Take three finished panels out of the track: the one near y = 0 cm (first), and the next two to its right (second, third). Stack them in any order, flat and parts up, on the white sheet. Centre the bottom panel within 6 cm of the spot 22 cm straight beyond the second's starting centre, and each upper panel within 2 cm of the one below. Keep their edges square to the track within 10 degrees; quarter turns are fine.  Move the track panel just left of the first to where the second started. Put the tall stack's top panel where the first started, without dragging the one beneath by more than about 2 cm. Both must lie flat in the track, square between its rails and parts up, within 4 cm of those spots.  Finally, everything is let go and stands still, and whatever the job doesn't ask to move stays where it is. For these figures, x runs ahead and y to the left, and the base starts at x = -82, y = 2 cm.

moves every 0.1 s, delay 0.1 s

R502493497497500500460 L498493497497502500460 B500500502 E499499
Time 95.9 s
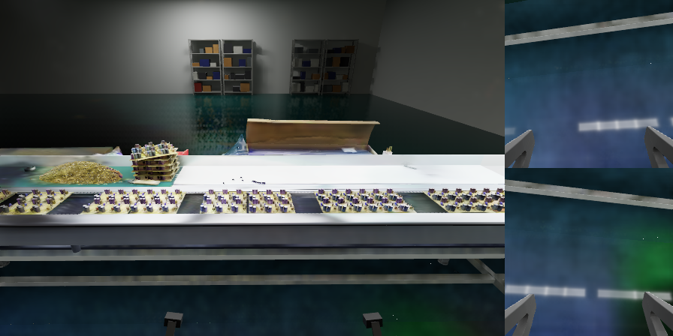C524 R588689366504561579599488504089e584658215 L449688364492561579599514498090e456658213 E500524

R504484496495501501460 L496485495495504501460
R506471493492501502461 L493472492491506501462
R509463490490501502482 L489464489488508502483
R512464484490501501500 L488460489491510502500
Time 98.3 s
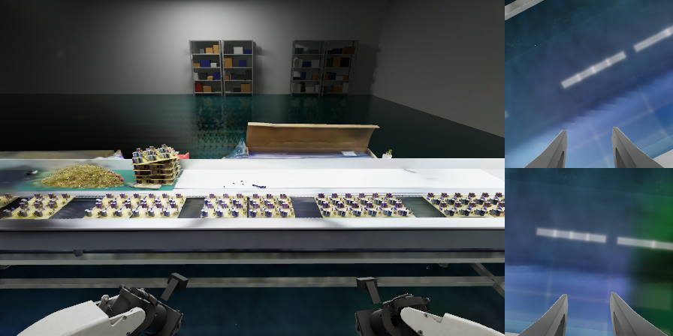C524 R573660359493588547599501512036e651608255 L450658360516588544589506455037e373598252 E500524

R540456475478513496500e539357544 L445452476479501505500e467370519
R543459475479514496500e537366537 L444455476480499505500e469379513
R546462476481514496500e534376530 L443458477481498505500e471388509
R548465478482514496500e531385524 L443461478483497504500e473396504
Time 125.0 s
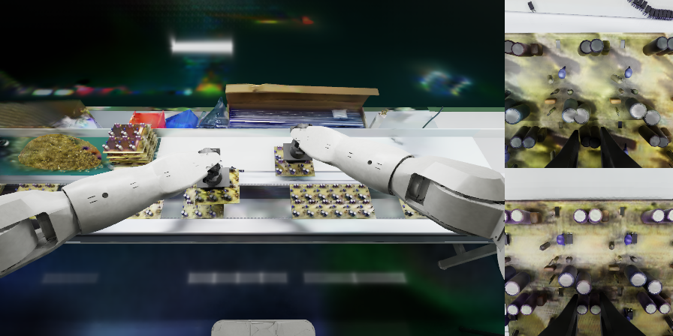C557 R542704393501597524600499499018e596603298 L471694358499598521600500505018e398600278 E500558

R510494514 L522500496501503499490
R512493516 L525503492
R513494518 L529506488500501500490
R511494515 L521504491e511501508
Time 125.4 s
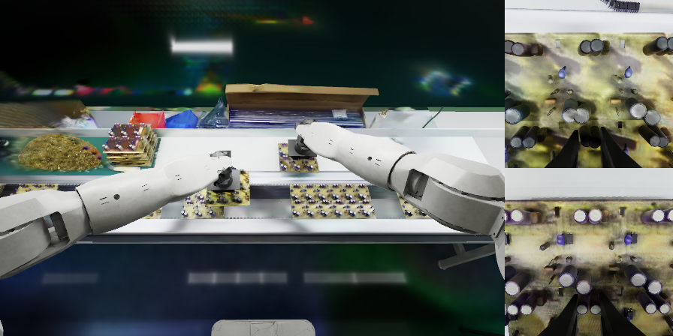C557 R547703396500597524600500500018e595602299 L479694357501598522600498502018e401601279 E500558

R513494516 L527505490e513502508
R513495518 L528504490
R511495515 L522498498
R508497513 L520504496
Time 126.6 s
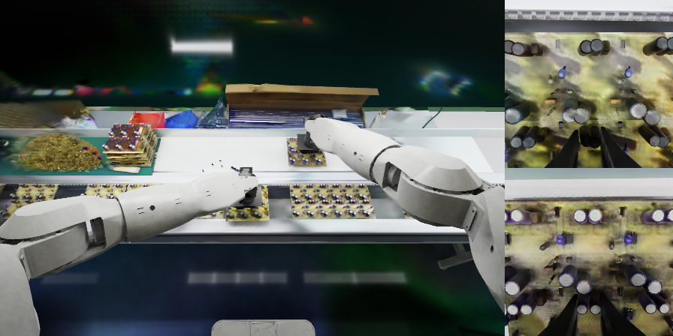C557 R556707406501597525600500499018e583602302 L496706348500598521600499501018e413609281 E500558

R499502502e491504497 L502505501
R499501502e491504497 L502505501
R497501500 L501502502
R498500499 L501499502
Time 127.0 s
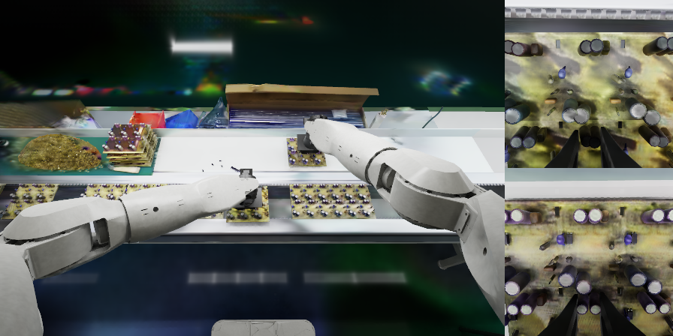C557 R557708407501597526600499499018e580603301 L496708348501598521600499501018e414610281 E500558

R499497502 L500497503
R499495503 L500496503
R499495503 L501496503
R499495503 L500497502
R499496502 L500497502
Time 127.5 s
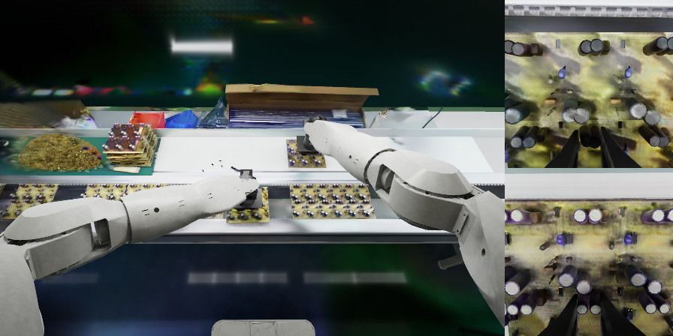C557 R556709406501597525600499500018e580604301 L496709348500598521600499501018e414610281 E500558

R500497501 L500498501
L500498500
hold
hold
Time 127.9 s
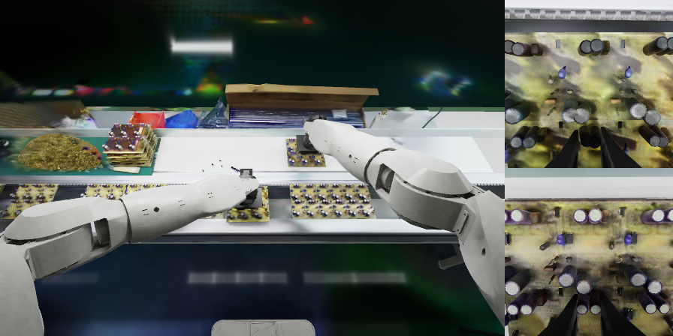C557 R556709407501597525600499500018e580604301 L496708348500598521600499501018e414610281 E500558

hold
R500502500 L500500502
R500505500 L500501504
R501506499 L500502505500501500490
R498506498 L501502505
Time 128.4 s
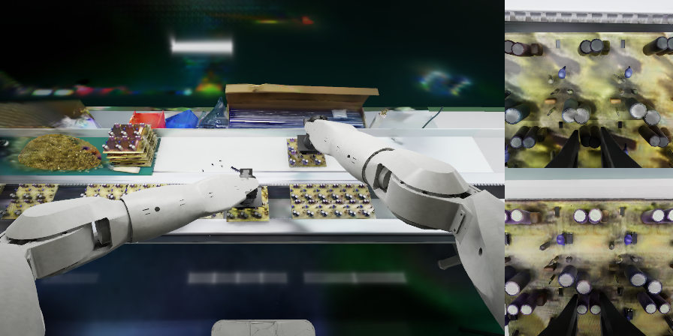C557 R557710407501597525600499499018e578604301 L496709349501598521600499502018e415610282 E500558

R498505498 L501503503
R500503499 L501504502
L501503500
L502503498
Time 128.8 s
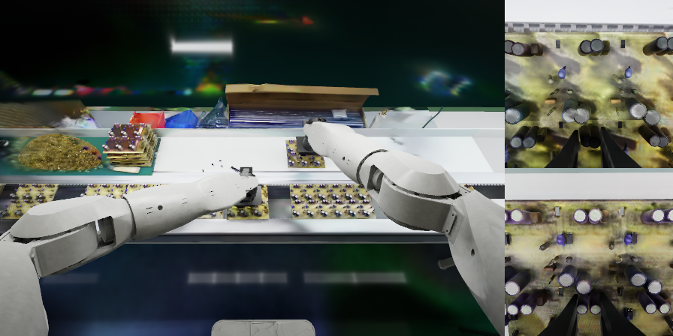C557 R556711407500597525600500500018e575605301 L496710351501598522600499501018e416610282 E500558

L501502498
L501501497
L501500497
L500500497
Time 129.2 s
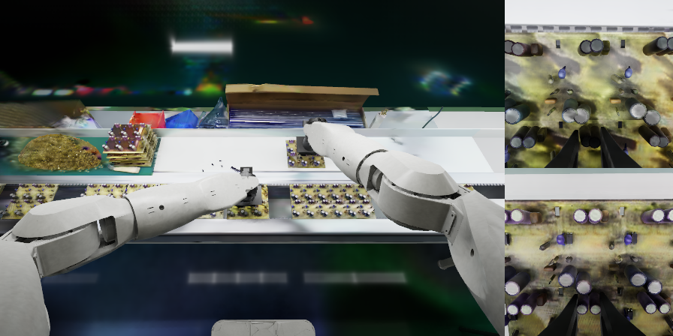C557 R556711407500597525600500500018e575605301 L496711351501598522600499501018e417611282 E500558

L500500497
L500501497
L500500498
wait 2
L500500499
L501500500
L501500501
L501500501500501500490
L501501501
L500501502
hold
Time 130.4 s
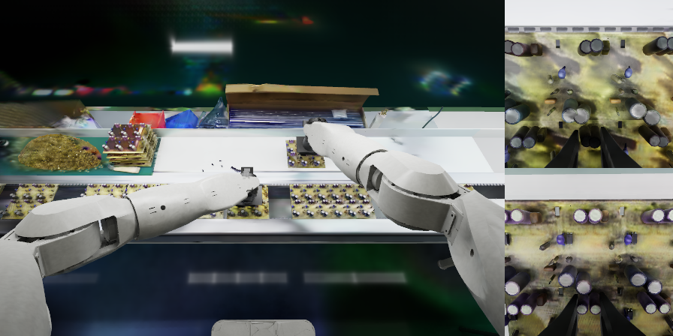C557 R556711407500597525600500500018e575605301 L497711352500598522600500500018e417611283 E500558

hold
hold
hold
R500499500500501500520 L500500499500500500520
R500498500500501500520 L500499499500500500520
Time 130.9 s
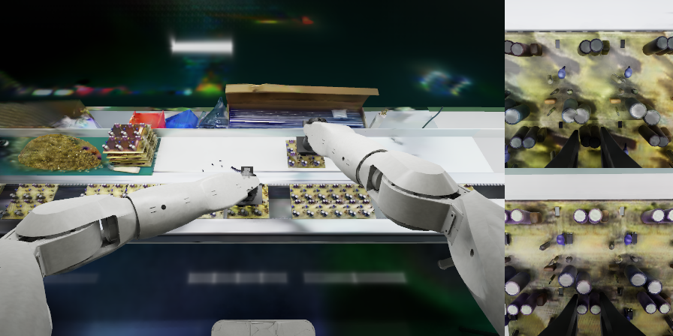C557 R556711407500597525600500500018e575605301 L497711352501597522600499500018e418611283 E500558

R500498500500500500518 L500498500500500500518
R499498501 L500498501
R498499500 L500498501
hold
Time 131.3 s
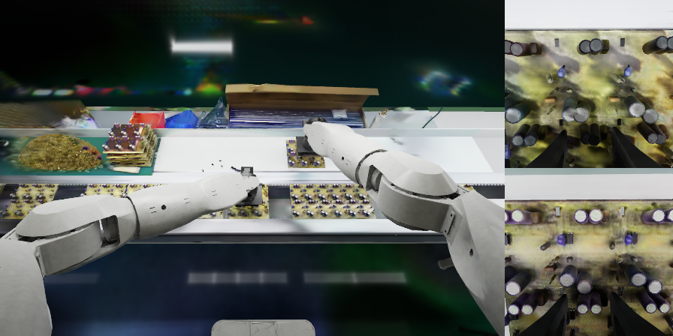C557 R556711407501597525600499499036e575605301 L497712352501598522600499500036e417611283 E500558

L500498500
R500490500 L500492500
R500482500 L500487500
R500470498 L500476499
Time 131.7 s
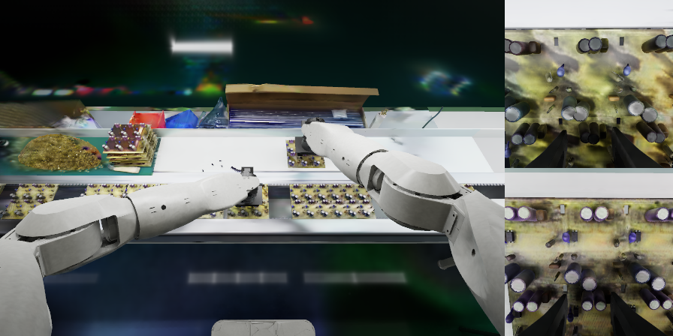C557 R555711406502597525600498500036e576604301 L497711352501598522600499500036e417611283 E500558

R510461498 L497467502
R511467485 L488466505
R509478473 L480470504
R504490478 L482484501
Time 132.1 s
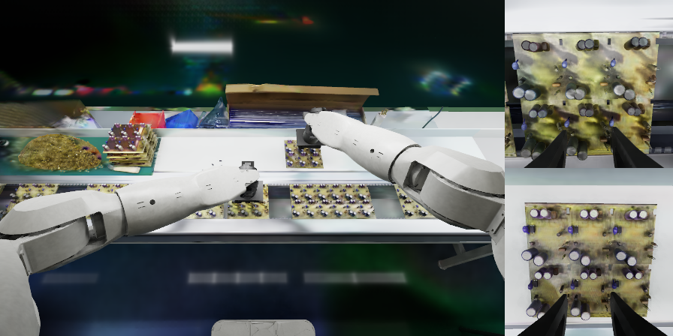C557 R554696404501596527600499500036e595601300 L497700351502598522600498499036e413607283 E500558

R504503471 L476493500
R504504466 L471497500
R496501472 L479497499
R502502472 L473499500501499501500
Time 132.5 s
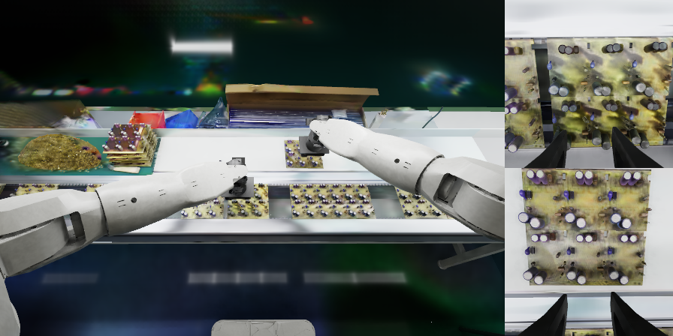C557 R555696393501597526600499501036e608602294 L489697352502598522600498499036e406603281 E500558

R505500469e528496487 L470499500502499501500
R504499475e523493491 L478499499
R506500474 L474499500502498501500
R505497472 L471499499
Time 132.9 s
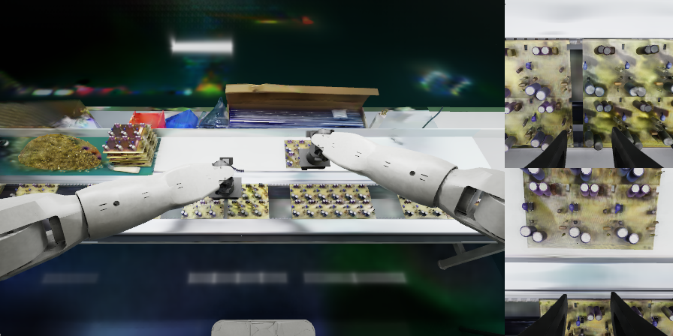C557 R555698381501597525600499501036e616602290 L479697352501597523600499501036e400601278 E500558

R499497476 L478499499
R504501473 L473500499501499501500
R504502466 L470499499502499501500
R501501472 L477499499
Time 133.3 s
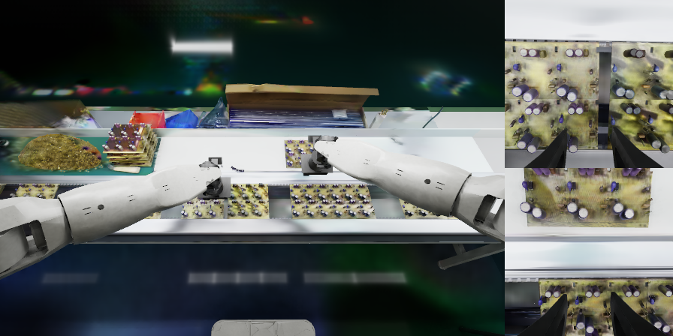C557 R555695373501596527600499500036e622601286 L471696352501597525600499502036e395599275 E500558

R503503471 L473500498
R504500469e518494488 L472500499
R501499474e515492492 L477500499
R504504479 L478505499
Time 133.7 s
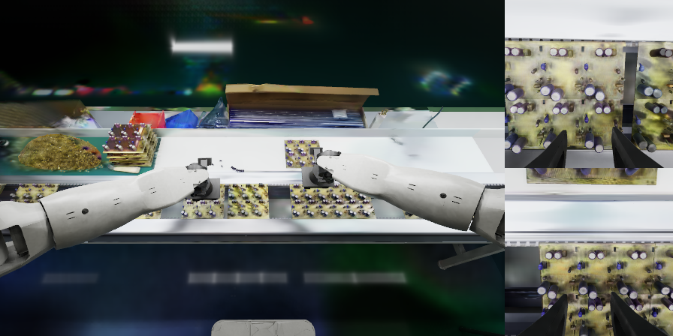C557 R554697361500597526600500501036e628601281 L462697351501597526600499502036e390597271 E500558

R504505483 L483509499
R501505482 L486511498
R501506485 L488509498
R503510489 L493508499
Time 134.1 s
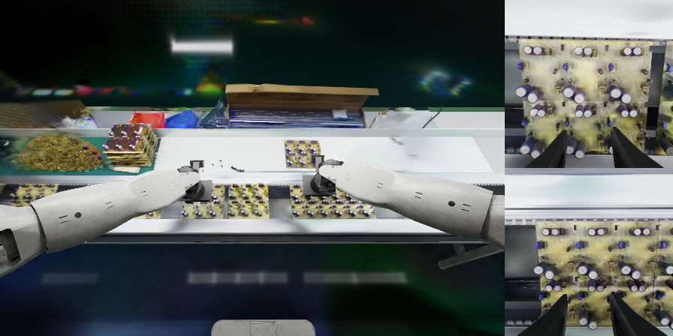C557 R554698355500597526600500500036e631601279 L456700351500597526600499502036e388596269 E500558

R503510495 L496507500e502506495
R502508499 L498507499e502507495
R501508500 L499508497
R501508499 L500508497
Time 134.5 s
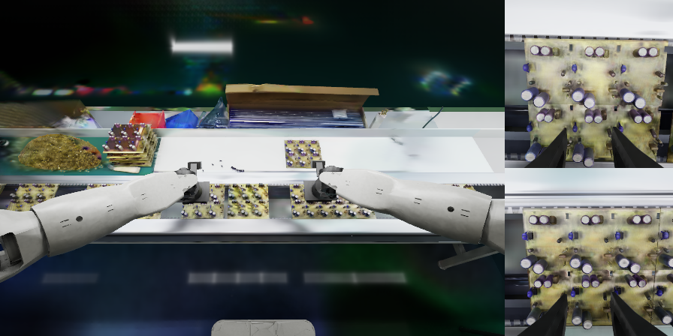C557 R556702353501597526600499500036e632602277 L454703351500597526600500503036e388598268 E500558

R499508499 L500505500
R499507499 L499505500
R499504500 L499503500
R500502500
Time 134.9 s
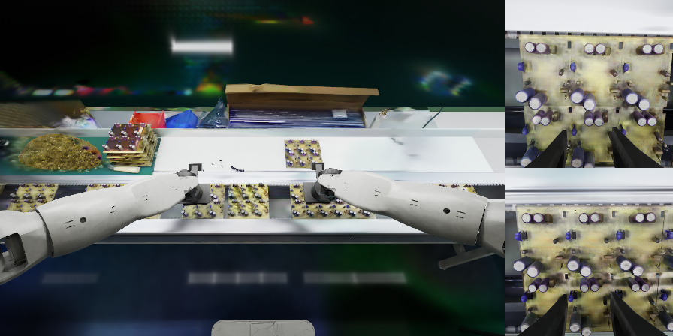C557 R556704352501597526600499500036e631603277 L454705351500597526600500503036e389599268 E500558

hold
hold
R500505500 L501504500
R500509499 L501508500
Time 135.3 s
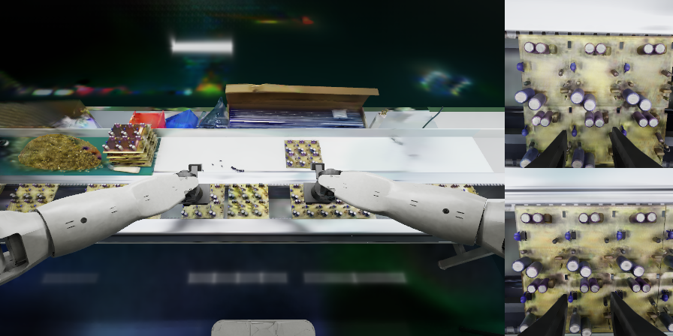C557 R556705352501597526600499500036e631603277 L454705351500597526600500502036e390599268 E500558

R500512498 L502510500
R500511498 L502509500
R500508500 L502506500
R500506501 L501504501
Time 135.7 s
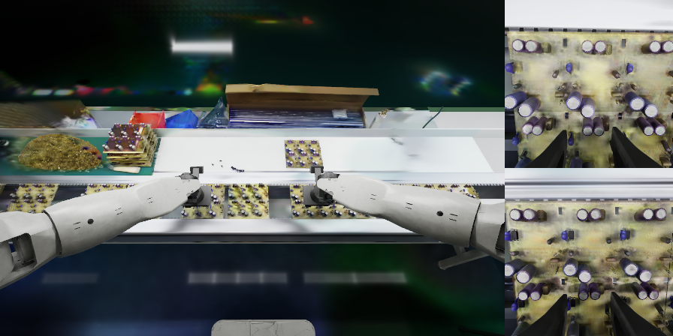C557 R556709352501597526600499500036e629605277 L454709351500597526600500502036e391601269 E500558

R500506501 L500504501
R500505500 L500504501501501500500
R500505499 L501504500e502505496
R500505499 L500504500e503505496
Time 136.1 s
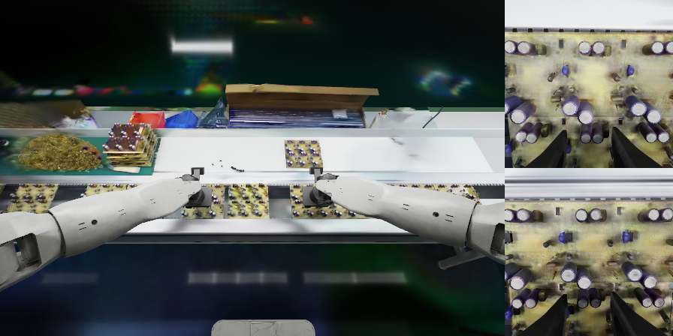C557 R556711352501597526600499500036e628606277 L454711352500596526600500501036e392602269 E500558

R500504500e498504496 L500504498
R500502500e499504495 L500502498
R500502498
hold
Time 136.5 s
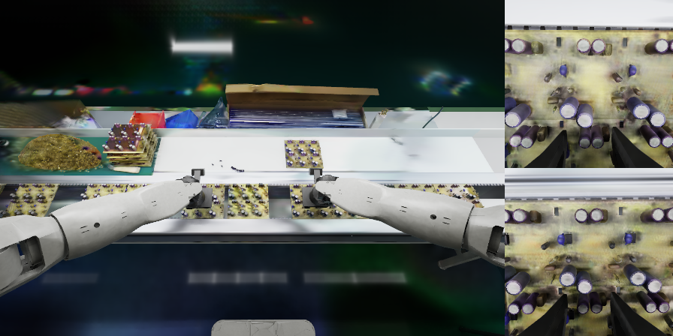C557 R556713352501597526600500499036e628607276 L455713351500596527600500502036e393603268 E500558

hold
hold
hold
R500499500500499501464 L500499500500500500464
R500499500500499501464 L500499500500500500464
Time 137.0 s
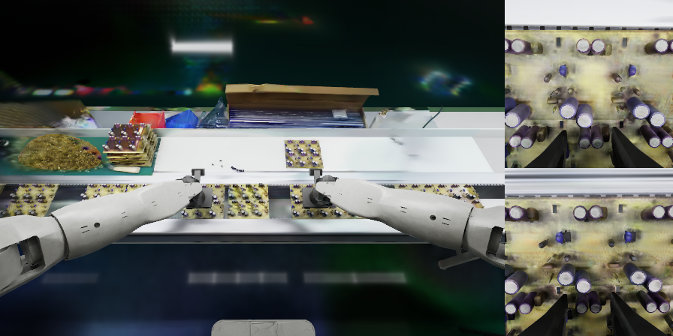C557 R556713352501597526600500500029e627608276 L455713351500596527600500502029e393603268 E500558

R500498500500500500478 L500499500500500500478
R500498500500500500483 L500498500500500500483
R500499500500500500483 L500498500500500500483
R501498500500500500483 L500499500500500500483
R500495500 L500491500
R500492500 L500482500
R499485500 L503470499
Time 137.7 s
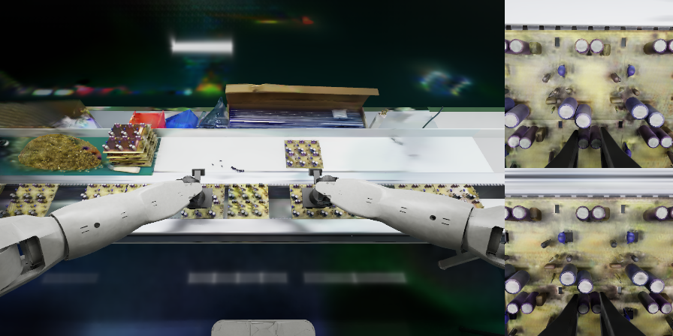C557 R556713352500597526600500500018e628607276 L455712351500596527600500501018e392603268 E500558

R499478500 L504461499
R499474500 L517468504
R500471505 L530478506
R501479506 L527491502
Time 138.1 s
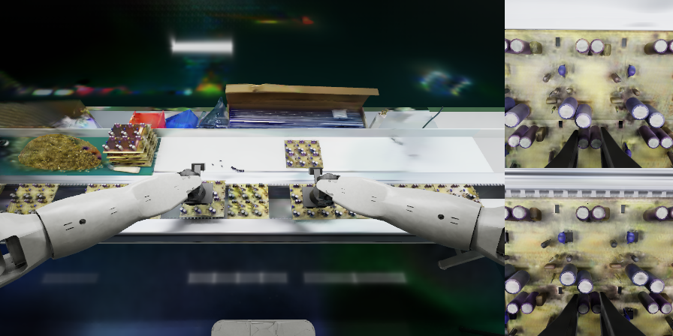C557 R555707350500597525600499501018e630606276 L457702350498597526600501502018e390600268 E500558

R500483513 L535495499
R500486516 L535497500499500499490
R499488514 L526497500
R500489521 L531496502
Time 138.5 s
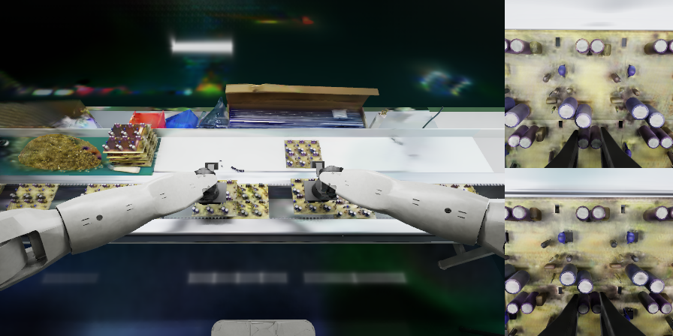C557 R557702354500597525600499501018e631603277 L469701350499597525600500501018e395603271 E500558

R497493523e491493514 L535495502
R496495517e492493512 L526496502e514498515
R495491521 L531496501e517498516
R496492523 L534494504
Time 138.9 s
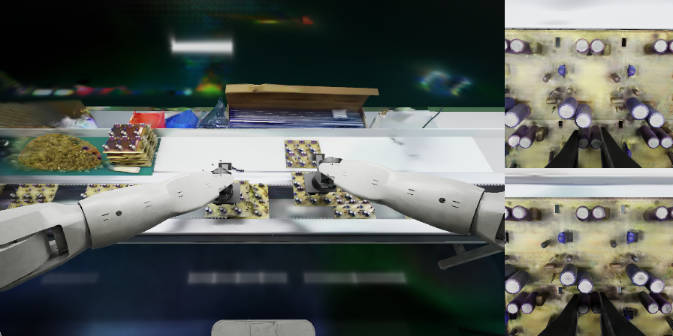C557 R557701360501597525600499500018e628602281 L480701349500597524600500501018e401605276 E500558

R498495519 L526493506
R496494519 L531494504500500499490
R496495522 L535495502
R497495518 L525495503
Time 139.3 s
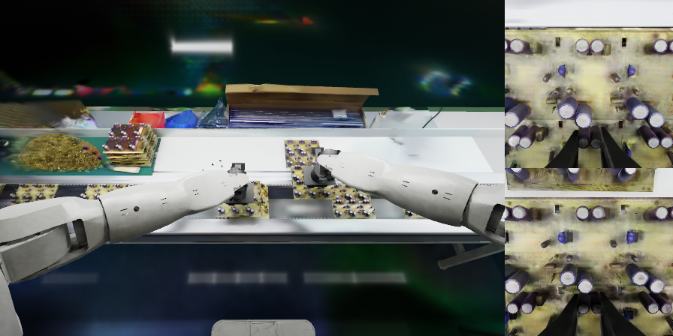C557 R557701367501597525600499500018e625601284 L490701349500597524600500500018e408607280 E500558

R495494520 L531494502
R495495522 L535495501
R497496518 L526496502
R495494519 L531495502499500499490
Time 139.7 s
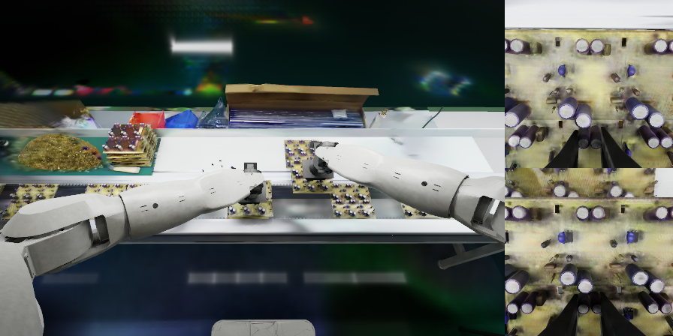C557 R557701374501597524600499500018e621602287 L501701350499597524600500501018e416609283 E500558

R496494523 L535495501
R498495520 L525492507
R496494520 L531489509
R496495522 L535493505
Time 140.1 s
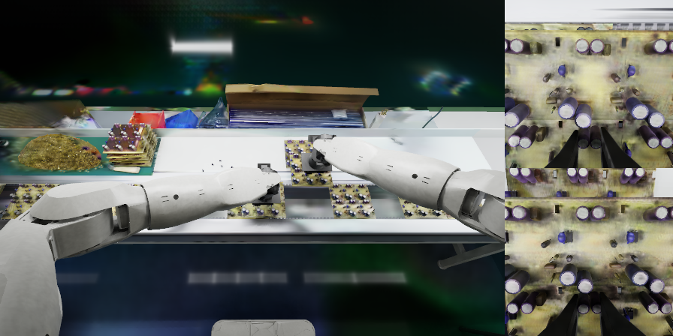C557 R556701380501597525600499500018e616601290 L512701349500598522600500501018e424607290 E500558

R497496518 L525496503
R496494520 L531494502
R496495522 L535493502
R498495519 L526494505
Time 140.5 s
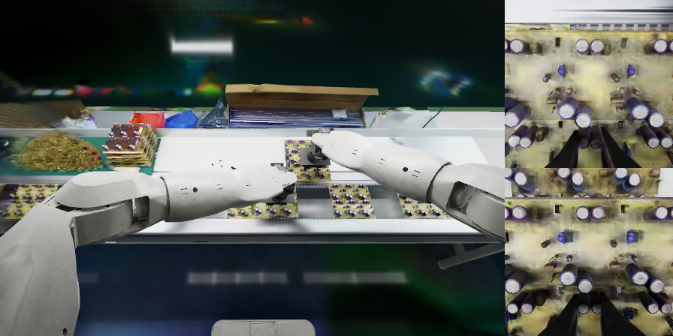C557 R556701386500597524600500500018e612601293 L522701349500598522600500501018e432605295 E500558

R496494520 L531493503
R495495522 L535494502499500499490
R497495518 L525495504
R495494519 L531494501
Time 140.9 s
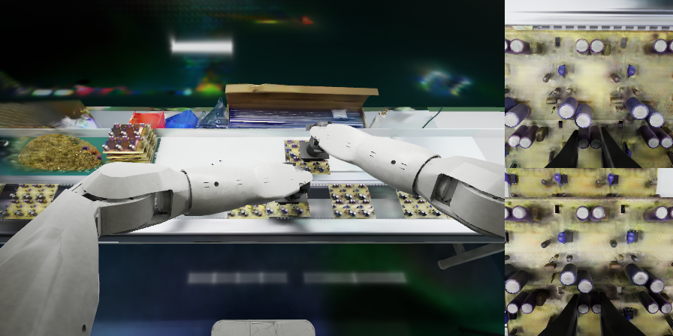C557 R556701393501597525600499500018e605601296 L533701350500598522600500501018e442604299 E500558

R496495522 L534495501
R498495519 L525496503
R495495517 L526498500
R495497516 L523502500
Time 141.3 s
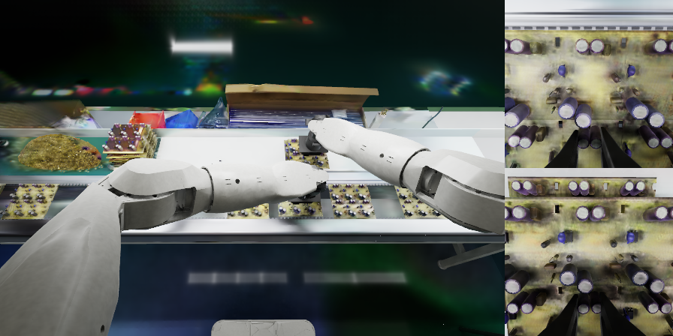C557 R556701400500597525600500500018e598600299 L544701350500598521600500500018e452603300 E500558

R497498516 L519505502
R497497512 L516503500
R497498508 L511505499
R497499506 L506507498
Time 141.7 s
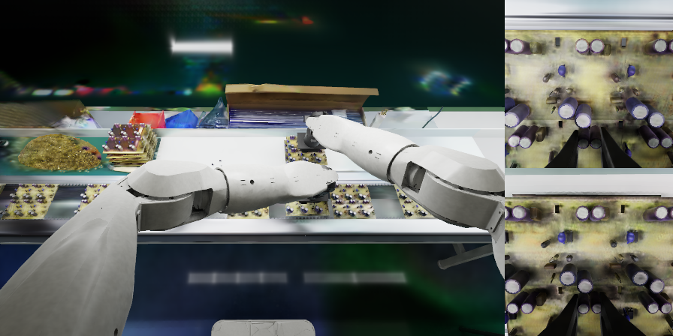C557 R555702404500597525600500500018e593600301 L549702351499598522600500501018e458604300 E500558

R499500504 L501507500e503516487
R498499503 L500506500e502518485
R498500503 L500510496
R498500503 L498513493
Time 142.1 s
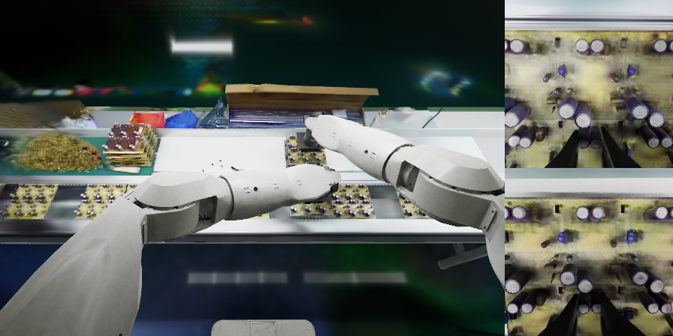C557 R555703405500597525600500500018e590600301 L552703352502597523600498501018e461609297 E500558

R498500502 L500507500
R498499501 L503499503e503508492
R498498501 L504496502e502507493
R499498502 L501498498
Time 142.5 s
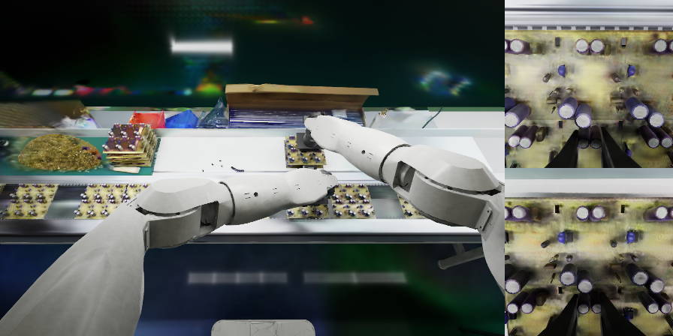C557 R555704405500597525600500500018e588601301 L551707352501597522600499501018e461612294 E500558

R499498502 L499502495
R498497501 L500499498
R498497501
R500497501 L500497502
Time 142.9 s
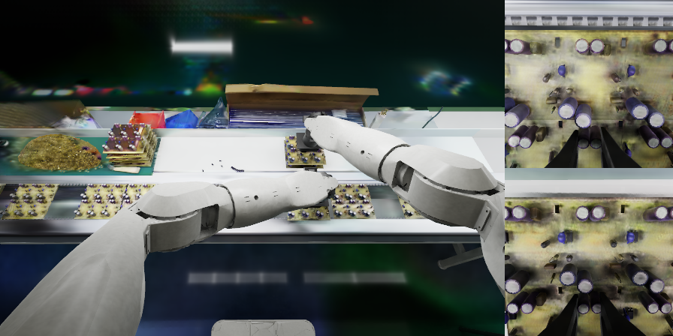C557 R555704405500597525600500500018e588601302 L551709350500598521600499501018e461613293 E500558

R500497501 L500497501
R500497501 L500498501
L500498501
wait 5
R500502500 L500501501
R500505500 L500502501
R500507500 L499504502
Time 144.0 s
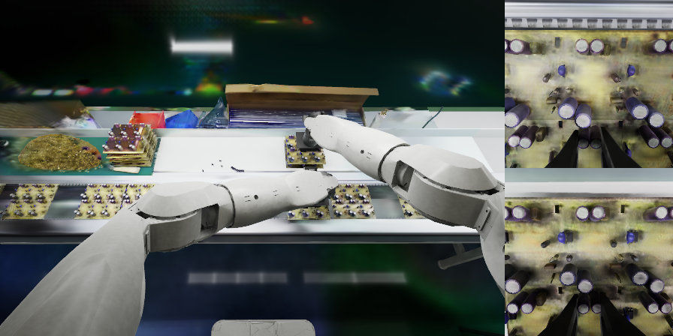C557 R555704406500597526600500500018e588601302 L551709350500598521600500501018e462614293 E500558

R498507498 L501505501e505512488
R498506498 L503506499e506514486
R499504498 L502509495
R501502499 L501511490
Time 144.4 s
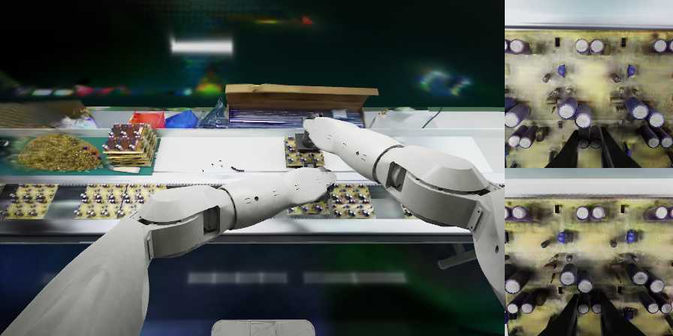C557 R554706406500597525600500500018e585602302 L551709354501597523600499502018e463616291 E500558

L501505496
L502501499
hold
L501500498
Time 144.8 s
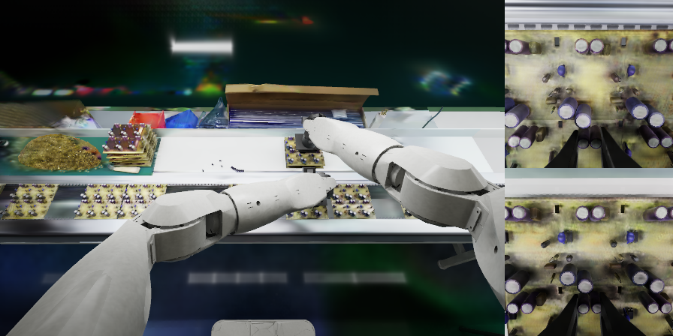C557 R554706406500597525600500500018e585602302 L550712352500598522600500501018e464617290 E500558

L501500498
L501499498
L501499498
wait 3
L500500499
L500501500
hold
L501500501500501500490
hold
hold
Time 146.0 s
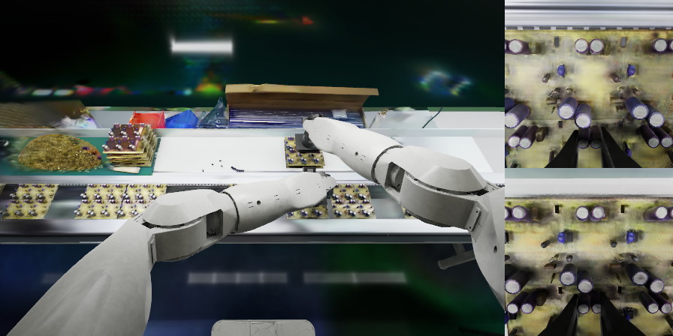C557 R554706406500597525600500500018e585602302 L551712352500598522600500501018e464617290 E500558

hold
hold
R500499500500501500520 L500499501501500500520
R500499500500501500520 L500499501500500500520
R500498500500500500518 L500498501500500500518
